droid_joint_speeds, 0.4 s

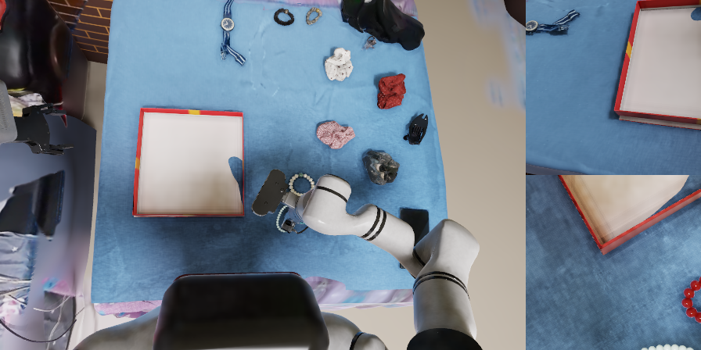R joints 29 101 -130 -105 -138 -95 180, 220 -167 17, 0 0 -100, 88 -48 0, 0. L joints -21 -76 77 74 100 89 -96, 389 327 172, 31 -41 -86, -95 -19 -25, 63. Camera 149 5 861, 21 -12 -97, -2 -99 12

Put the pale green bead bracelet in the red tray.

[0.01, 0.04, -0.02, 0.01, -0.04, -0.03, 0.03, 0.38, 0.00, 0.00, 0.00, 0.00, 0.00, 0.00, 0.00, 0.00]
